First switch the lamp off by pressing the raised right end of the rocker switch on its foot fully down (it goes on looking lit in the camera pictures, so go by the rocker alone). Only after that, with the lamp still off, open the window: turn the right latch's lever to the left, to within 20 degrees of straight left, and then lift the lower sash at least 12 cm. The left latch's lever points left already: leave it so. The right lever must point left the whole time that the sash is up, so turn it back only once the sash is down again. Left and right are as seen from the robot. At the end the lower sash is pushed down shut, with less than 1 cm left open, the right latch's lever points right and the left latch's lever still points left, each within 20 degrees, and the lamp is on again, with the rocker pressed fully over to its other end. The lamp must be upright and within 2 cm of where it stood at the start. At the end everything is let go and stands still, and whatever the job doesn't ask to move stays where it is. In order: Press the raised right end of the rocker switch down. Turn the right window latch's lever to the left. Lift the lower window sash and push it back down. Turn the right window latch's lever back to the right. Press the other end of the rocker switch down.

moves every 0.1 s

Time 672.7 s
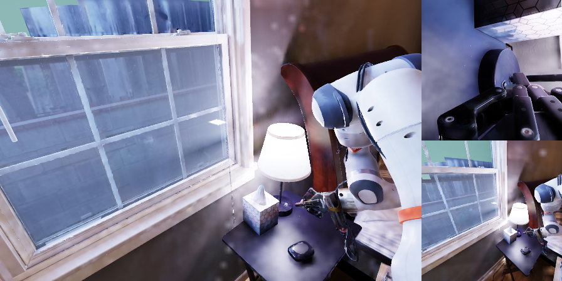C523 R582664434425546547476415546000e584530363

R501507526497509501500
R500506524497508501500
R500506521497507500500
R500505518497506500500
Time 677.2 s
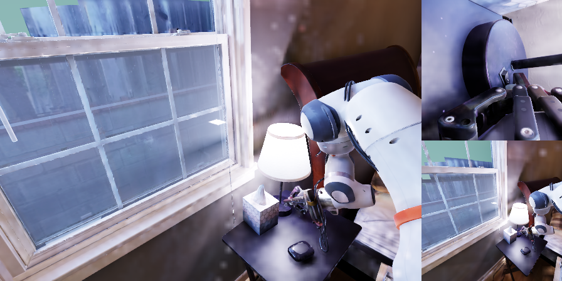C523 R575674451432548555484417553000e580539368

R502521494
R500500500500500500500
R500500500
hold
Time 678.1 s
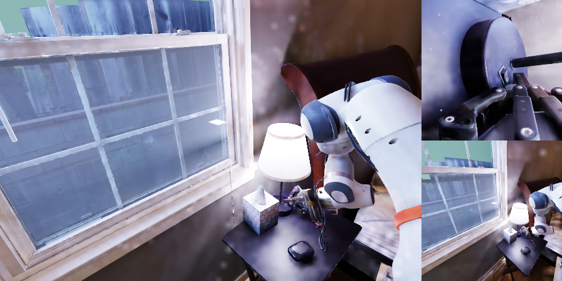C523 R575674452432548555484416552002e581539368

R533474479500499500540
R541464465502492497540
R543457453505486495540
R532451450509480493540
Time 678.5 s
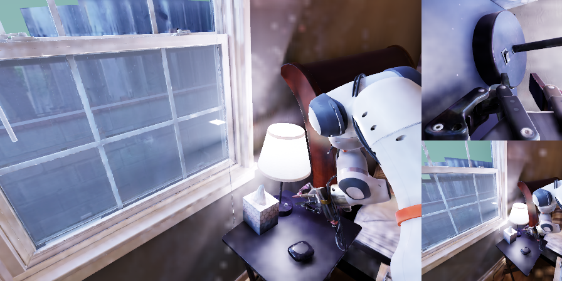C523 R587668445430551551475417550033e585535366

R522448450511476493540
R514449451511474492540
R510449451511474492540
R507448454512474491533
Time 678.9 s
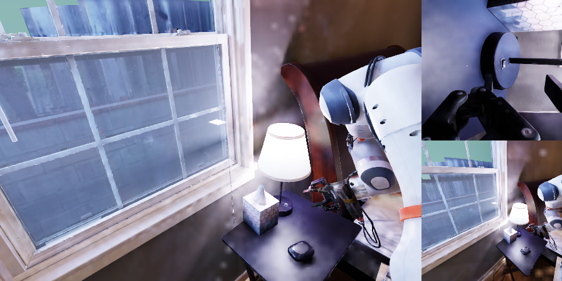C523 R594657433425555538457417535067e588526361

R504447455512474491525
R498445459512475491516
R492443462513475490508
R486440466513475490500
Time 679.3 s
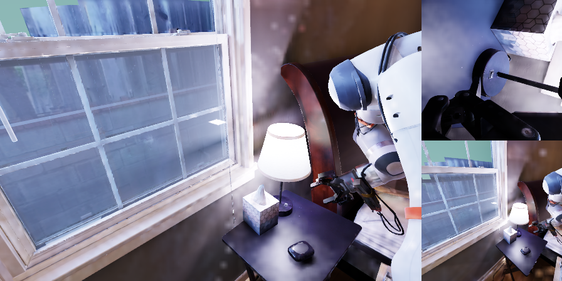C523 R596645425424560525441420513088e588516353

R483439468513476489500
R480438471514477488500
R478437472515477487500
R475436474515478487500
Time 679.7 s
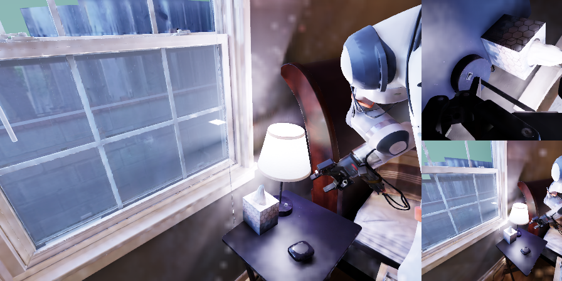C523 R593630420428568515430429489088e586504339

R472435475515478488500
R469434477516478488500
R468434478516479489500
R466434479516480489500
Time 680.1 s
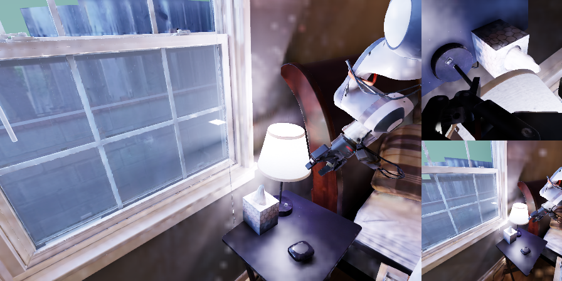C523 R586612418437577511426444463088e589494320

R464434481515481489500
R462434482515481488500
R461435483515481488500
R461437485515481487500
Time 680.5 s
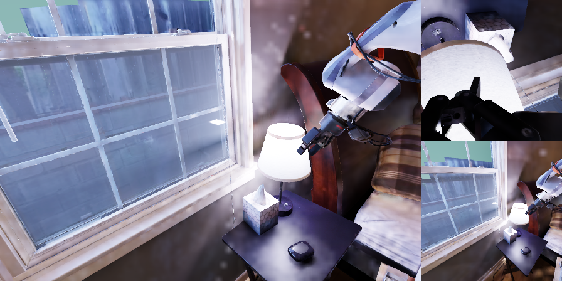C523 R575592417445583512429462441088e596491301

R461439486515482487500
R462441489515482486500
R462443490515483485500
R462443494515483485500
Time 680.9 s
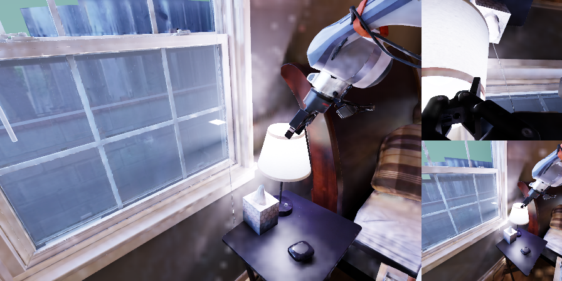C523 R563573417455588518437484424088e599491288

R463443497515483484500
R462442501515484484500
R462443504515485484500
R461443507516486483500
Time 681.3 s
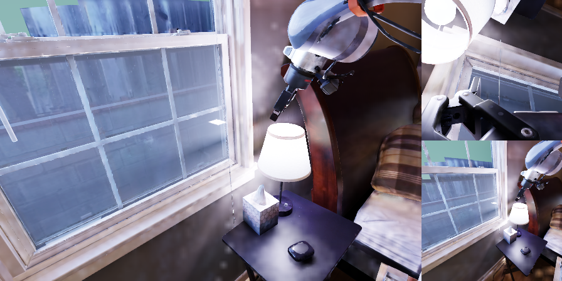C523 R549554418465589529450508414088e599491283

R460443509516486483500
R459443512516487483500
R459444514516487483500
R459445517516488483500
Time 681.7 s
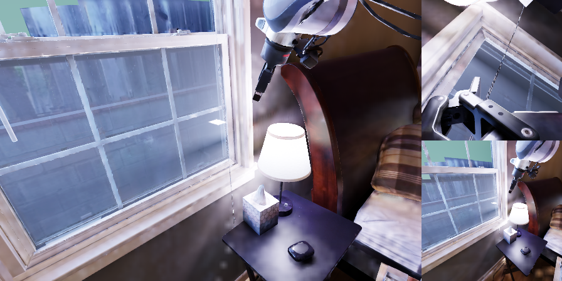C523 R535535420474587542466532412088e596491282

R458447521516488483500
R456448525516488484500
R455448527516487484500
R454448529516486485500
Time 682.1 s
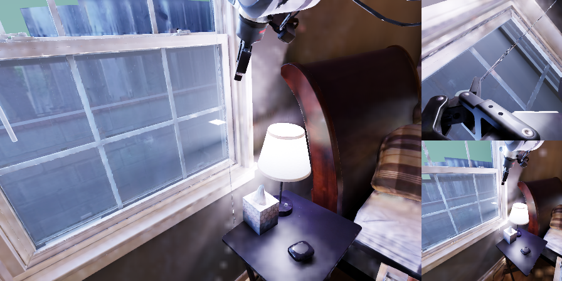C523 R519517424479580556483553417088e592490286

R454448531516485485500
R454449532516484486500
R453449534516483487500
R452450535515482488500
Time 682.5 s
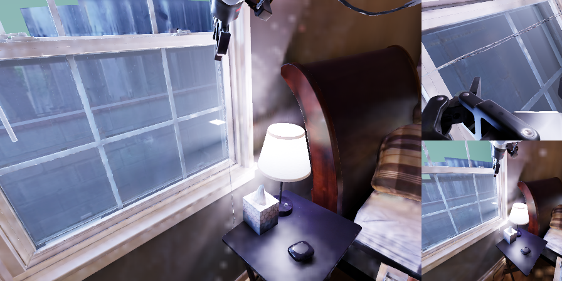C523 R504499429476571566502569427088e586490294

R450450536515481488500
R449451537515480489500
R447451539515479491500
R463468532510485493500
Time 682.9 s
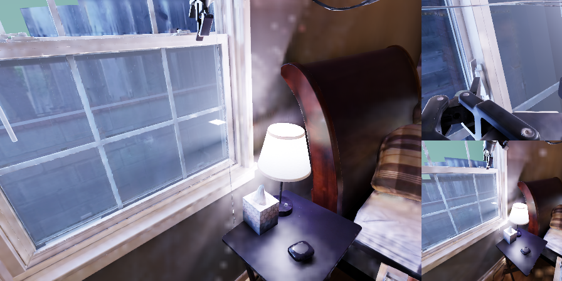C523 R488483436467561572520579442088e579491303

R478485524505491495500
R491498516501495496500
R497503510500497497500
R500505506499498497500
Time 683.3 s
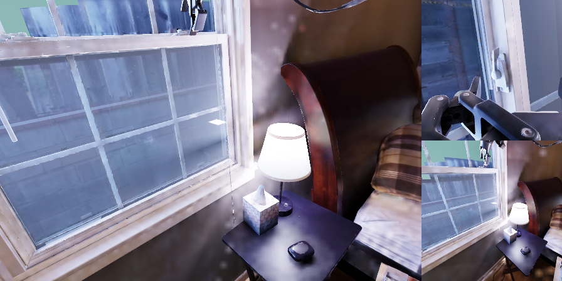C523 R484479440464559573524581447088e575492308

R501506505499499497500
R502506505
R502506503
R502504501
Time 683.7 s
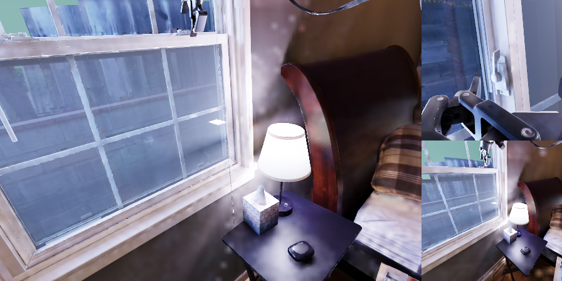C523 R484481442465559572526580447088e574492309

R501502499
R501500498
hold
hold
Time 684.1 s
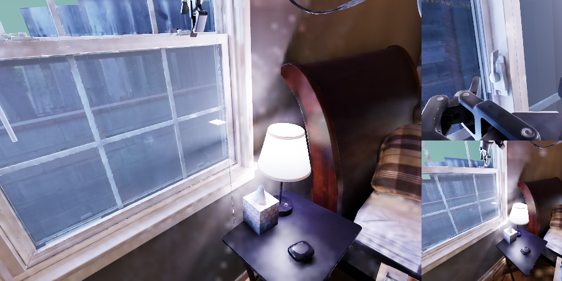C523 R484481441465560572527580446088e574492310

hold
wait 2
R502505513
R504508527499500501500
R505512537
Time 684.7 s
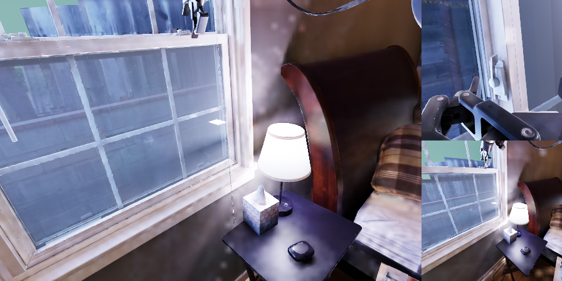C523 R485482444465561571526579445088e573493311

R504512541
R502509537
R499508527
R497508518
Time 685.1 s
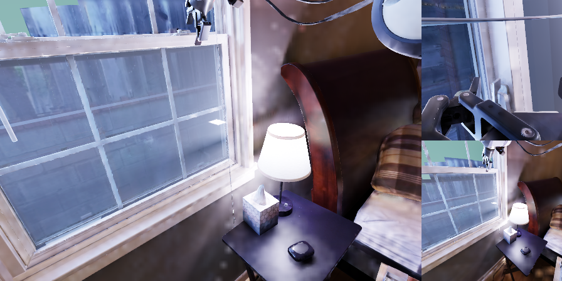C523 R486487453466562570527578444088e570495316

R497509511
R498509507
R500510505
R501508504
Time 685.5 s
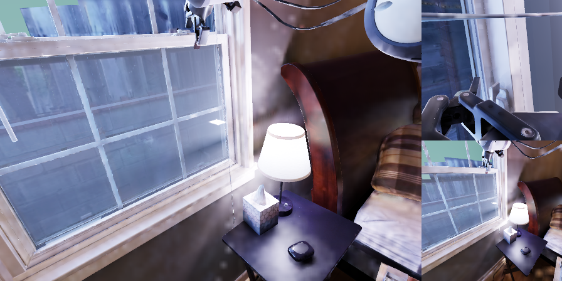C523 R485490454465562570527578444088e570495317

R502508503
R502508502
R503510502
R503510501
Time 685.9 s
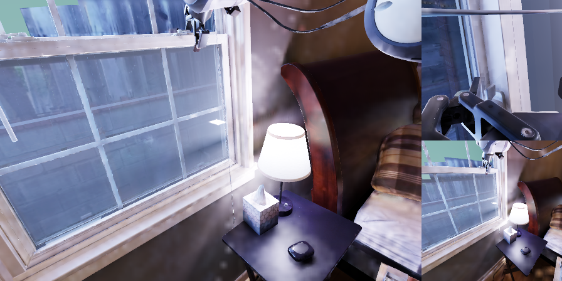C523 R484492455465562570527578444088e570495317

R504507501
R504504500
R505502499
R505501499
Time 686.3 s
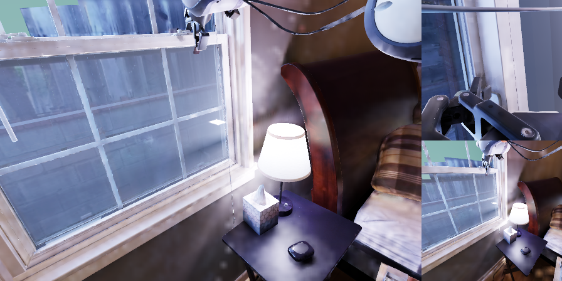C523 R484493455465562570527578444088e570495317

R505501499
R505500499
R505501498
R504500497
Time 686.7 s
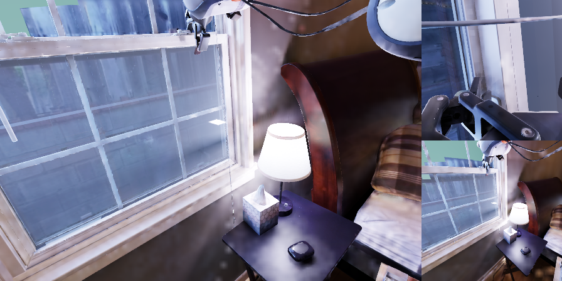C523 R485494456465561571526579445088e570495317

R502500496
R500500497
hold
hold
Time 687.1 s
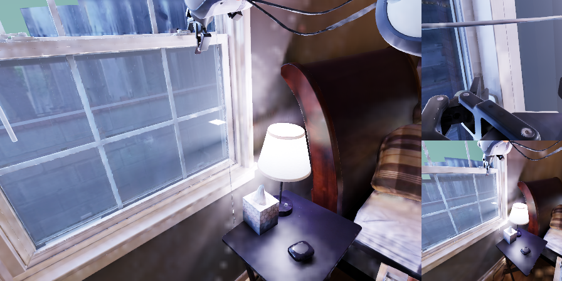C523 R485493455464560571526580445088e571494316

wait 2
R502503498
R504506496
R506508492
R509511488
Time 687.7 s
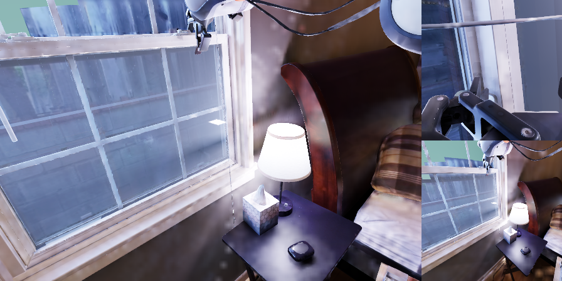C523 R485493454464559572525580446088e572494315

R509512483
R508512480
R504512477
R501511475
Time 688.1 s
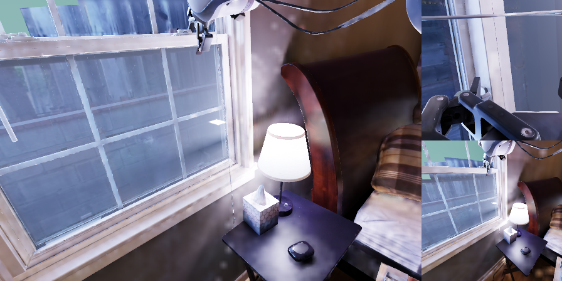C523 R487494450464559572525581447088e575492311

R497507475
R493504475
R490501478
R488499480
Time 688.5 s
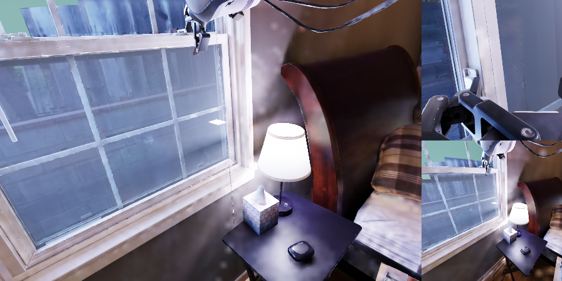C523 R484494444464559572525581447088e576492307

R490498484
R491498487
R492498490
R491498491
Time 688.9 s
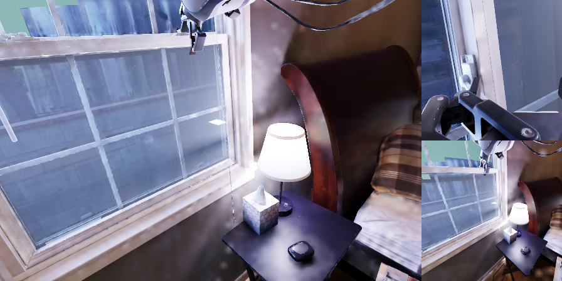C523 R482493441464559572525580446088e576491306

R492499492
R492500494
R491501496
R491501498
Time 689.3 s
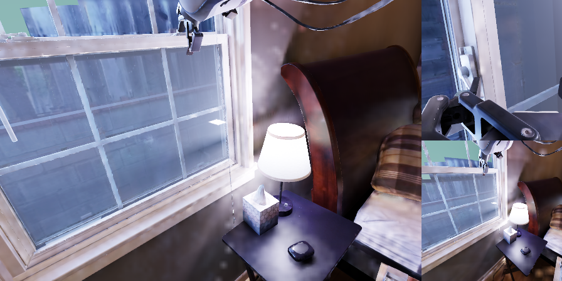C523 R480493439464559572525580446088e576491306

R493501499
R494501501
R496501502
R497500502
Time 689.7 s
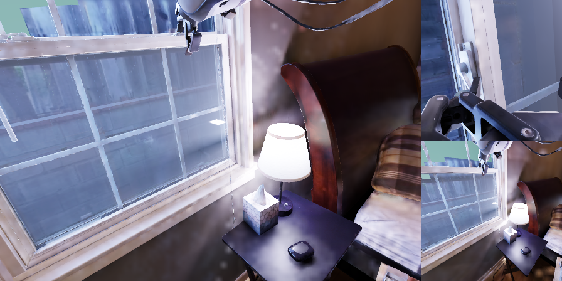C523 R479494438464559572525580446088e576491306

R497500502
R497500502
R497499503
R497498504
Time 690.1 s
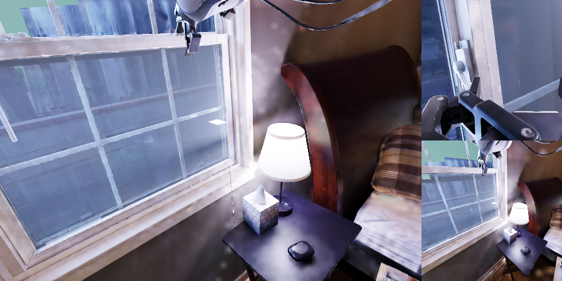C523 R478494438465561571526580445088e576491306

R498498505
R499498505
R499498504
R500499502
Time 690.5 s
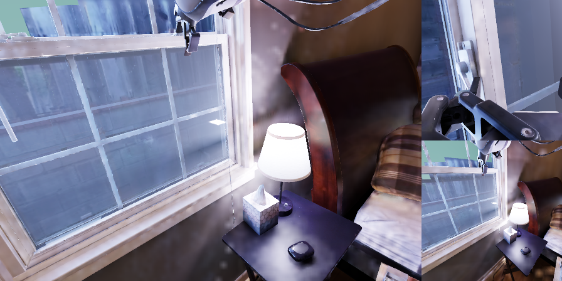C523 R478494439465561571526580445088e575492307

hold
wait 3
R498500499
R495499499
R492499500
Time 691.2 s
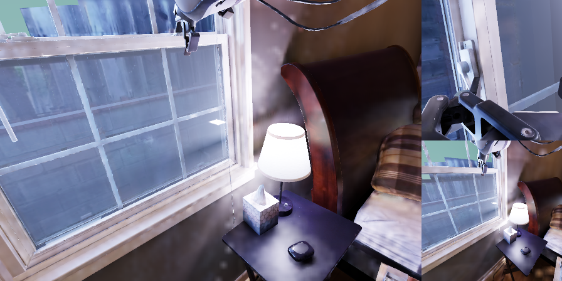C523 R477494439465561571526580445088e574492308

R490500500
R489500501
R488500501
R491500501
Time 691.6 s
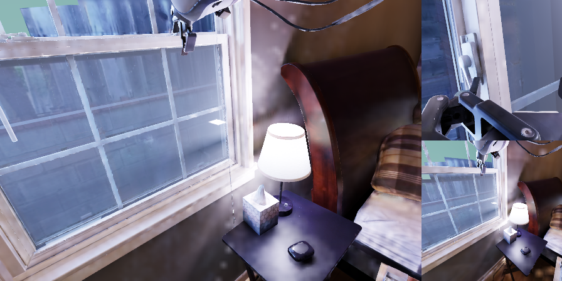C523 R475493439465560572526580445088e573492309

R493500501
R496500501
R497501500
R498501500
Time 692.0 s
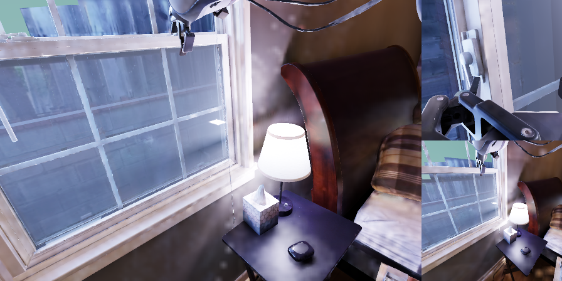C523 R474493439465560571526580445088e573493309

hold
hold
hold
hold
hold
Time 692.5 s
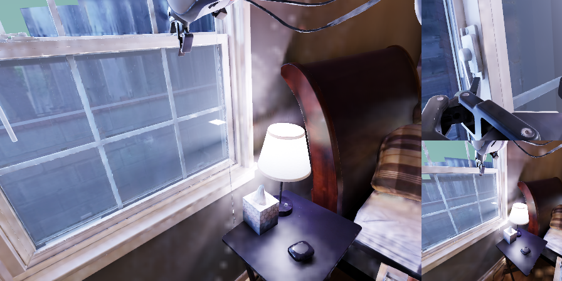C523 R473494439464561571526580445088e572493310

R503500501
R503500502
R502494491505497502469
R500488481509494504469
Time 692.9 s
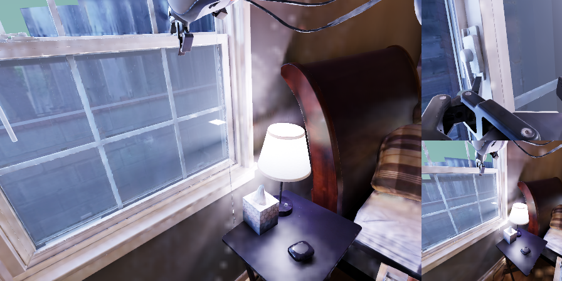C523 R473492439463559572525581447080e573492309

R492487476513491507472
R487492472516489508481
R483498473517487509490
R481502475517487509500
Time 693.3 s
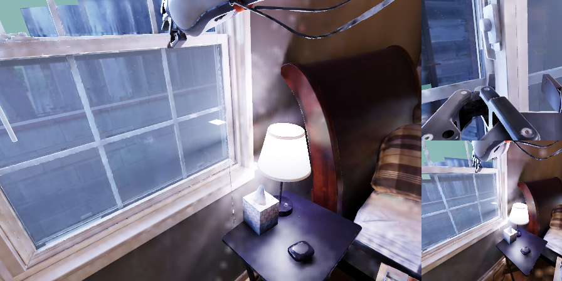C523 R466488435451544576521590462056e575491306

R481505480515488508500
R483505485512491506500
R488504488509493504500
R490502493506496502500
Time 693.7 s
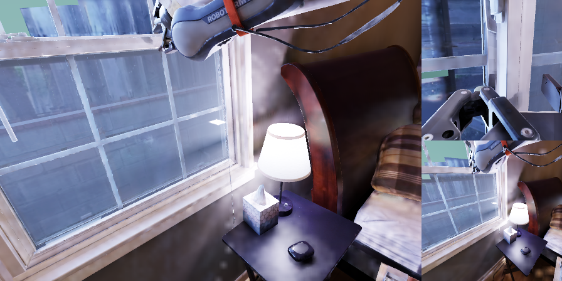C523 R460489432443532575519595474056e575491305

R492501498504497502500
R492501501502498502500
R493500502
R493498504
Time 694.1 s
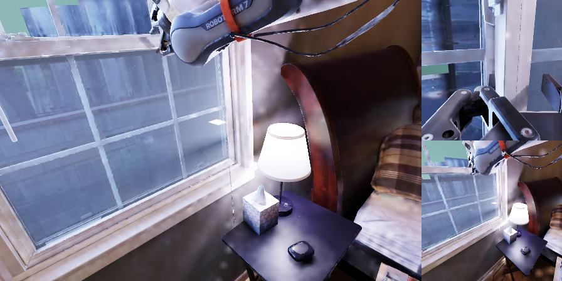C523 R458490432442531575519595475056e574492306

R493496505
R494496506
R494496506
R495496504
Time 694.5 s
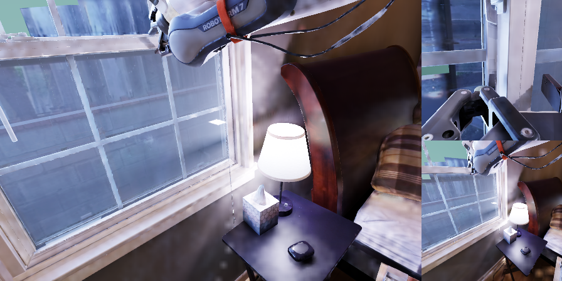C523 R456490434441531575519595475056e573492308

R497496502
R498496501
R499496500
R499497500
R499496500
R499497500
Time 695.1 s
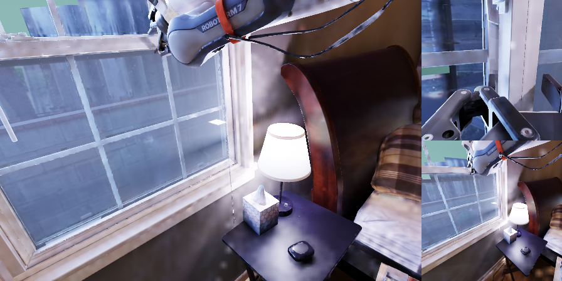C523 R456490434441531575519595475057e573492309

R499497500
R499497500
R499497500
R500494498
R501491497
R501486497
R501483497
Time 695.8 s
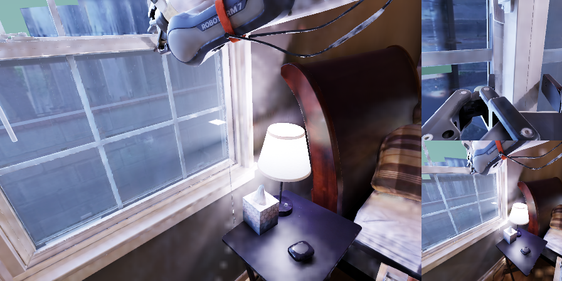C523 R456488434441530575518595476057e573492309

R501475497
R501467498
R501450498
R501432498
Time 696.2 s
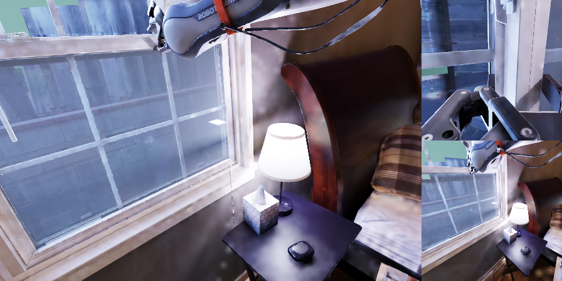C523 R456488434442534574520594472057e572493309

R501414497504499502500
R501418497506499503500
R501428497507499504500
R501424497507499505500
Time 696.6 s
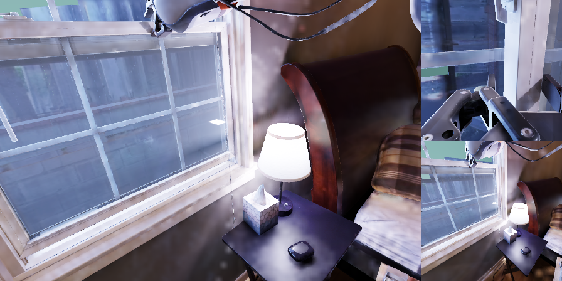C523 R456477434443535574521594472057e570493310

R501419498506498504500
R501428498505498504500
R501418498506498505500
R501428498507498505500
